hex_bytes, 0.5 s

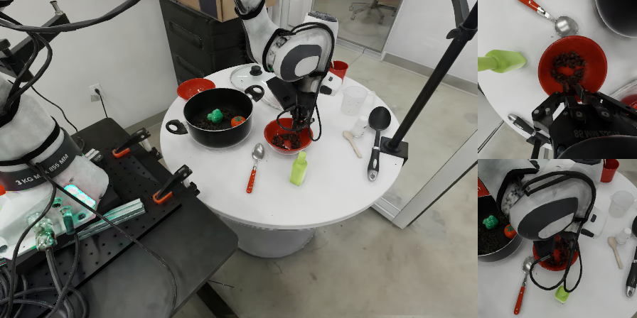R 170 544 604, -4 100 0, -28 -1 96, 23. Camera 614, -3 75 66, 100 4 0

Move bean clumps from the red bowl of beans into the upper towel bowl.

8037FA80B7FD8117FAFFF
